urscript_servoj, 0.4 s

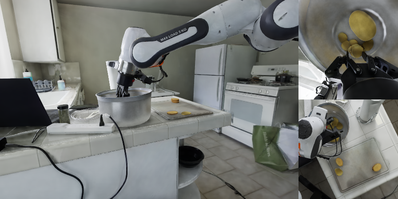R joints 13 47 12 -63 -12 128 -41, 793 289 65, 29 10 -95, -88 43 -22, 57. Camera 219 692 243, 67 -71 -21, -73 -68 -3
servoj([0.2276, 0.8256, 0.2010, -1.0995, -0.2041, 2.2294, -0.7136])
rq_move(90)

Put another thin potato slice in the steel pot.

servoj([0.2266, 0.8241, 0.1989, -1.0989, -0.2037, 2.2286, -0.7090])
